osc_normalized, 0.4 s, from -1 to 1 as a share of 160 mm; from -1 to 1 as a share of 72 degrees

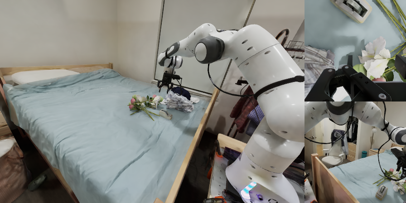R 627 -383 200, 4 13 -99, 71 69 12, 71. Camera 192 477 537, 48 -77 -42, -82 -57 10

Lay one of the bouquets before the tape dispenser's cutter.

[0.416, 0.505, -0.037, 0.021, -0.020, -0.358, -0.41]
